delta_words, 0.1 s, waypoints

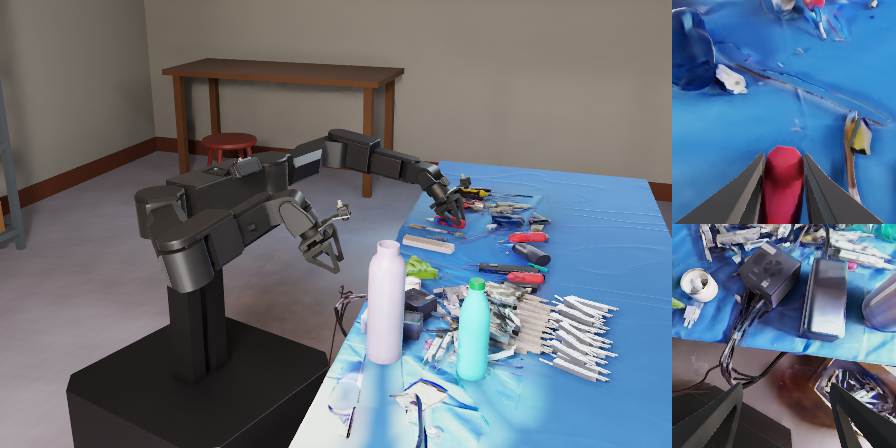R 2 665 1565, 61 79 -8, -13 0 -99, 67. L 378 770 2136, 56 76 -34, -52 0 -85, 30. Base. Camera 798, 0 34 94, 100 0 0

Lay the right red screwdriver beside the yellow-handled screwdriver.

R down 1 tipaway 0 open 1 L left 3 down 8 tipleft 1 open 21 B500500499
